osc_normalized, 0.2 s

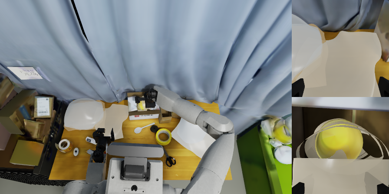R 654 -18 154, 17 23 -96, 96 17 21, 61. L 438 252 142, 93 1 -37, 2 -100 1, 89. Camera -12 -34 1398, 50 2 -87, 6 -100 1

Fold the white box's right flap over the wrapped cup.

[0.007, -0.007, -0.057, -0.001, -0.005, -0.002, 0.54, 0.000, 0.000, 0.000, 0.000, 0.000, 0.000, -0.98]
